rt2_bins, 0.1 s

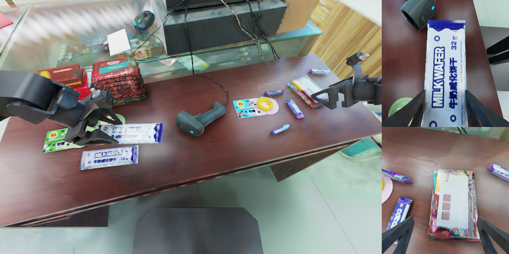R 601 -414 55, 61 34 -72, 47 -88 -3, 85. L 424 219 110, 2 -56 -83, -100 -5 1, 52. Base. Camera 218 28 483, 51 0 -86, 0 -100 0

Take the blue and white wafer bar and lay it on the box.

0 122 142 140 128 129 141 37 136 110 134 129 127 128 131 128 128 128
